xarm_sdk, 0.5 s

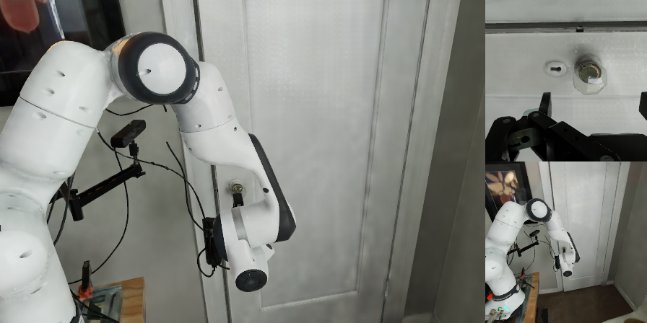R 434 363 117, 14 99 -8, 2 8 100, 85. Camera 265 -498 647, 21 90 -39, 97 -25 -6
arm.set_servo_cartesian([434.0, 362.5, 117.2, 94.5, -0.7, 171.7])
arm.set_gripper_position(850)

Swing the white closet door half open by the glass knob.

arm.set_servo_cartesian([444.0, 373.7, 115.8, 89.8, -0.1, 169.8])
